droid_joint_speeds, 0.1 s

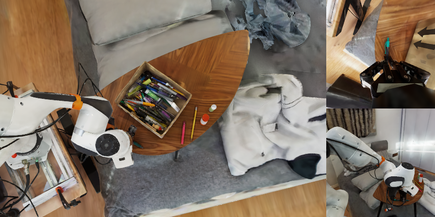R joints -50 -14 18 -149 20 139 13, 384 -221 15, 13 7 -99, 85 50 14, 9. Camera 455 -373 1290, 8 16 -98, 88 -48 0

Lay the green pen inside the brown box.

[0.00, -0.11, -0.04, 0.03, 0.00, -0.15, -0.04, 0.99]
